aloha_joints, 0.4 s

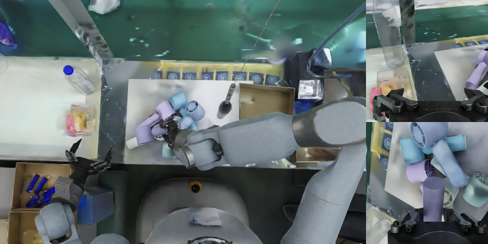R joints 53 77 -96 121 -104 34 -9, 344 123 133, 26 43 -86, -87 -28 -41, 33. L joints 109 -80 -73 -135 -13 35 44, 298 340 113, 78 -19 -60, -24 -97 0, 103. Camera 208 42 1285, 14 1 -99, 3 -100 -1
[1.902, -1.402, -1.283, -2.354, -0.235, 0.610, 0.765, 1.00, 0.930, 1.352, -1.670, 2.111, -1.821, 0.592, -0.156, 0.32]

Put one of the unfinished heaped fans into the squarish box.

[1.902, -1.402, -1.283, -2.354, -0.235, 0.610, 0.765, 1.00, 1.078, 1.170, -1.675, 2.216, -1.720, 0.557, -0.004, 0.00]
